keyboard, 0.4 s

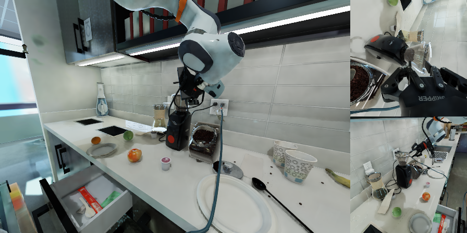R 66 30 611, -27 46 85, -14 -89 44, 47. Camera 355, 1 21 98, 100 -4 0

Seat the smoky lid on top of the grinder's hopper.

> d24 r8 w13 i3 j1 x1
